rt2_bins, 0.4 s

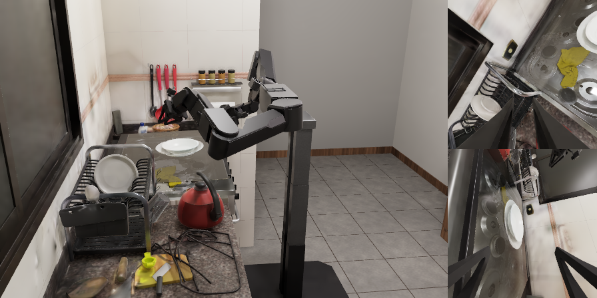R 316 -389 187, 75 64 -17, 29 -9 95, 99. L 600 100 340, 66 -33 -68, -72 -54 -43, 29. Base. Camera 528 1860 858, -9 -93 -34, -100 10 0

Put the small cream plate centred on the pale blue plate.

0 128 128 128 128 128 128 0 144 161 129 111 145 159 179 128 128 128
